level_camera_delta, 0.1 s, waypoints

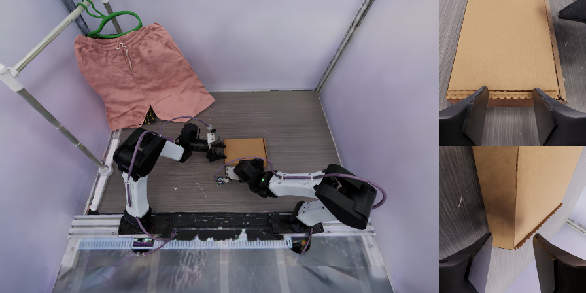R 156 812 367, -3 68 74, -4 -74 68, 44. L 12 807 434, 97 25 5, 4 1 -100, 51. Camera 855, -1 87 49, 100 1 0

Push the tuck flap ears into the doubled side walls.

R499509500499500499500 L496504498497499503499
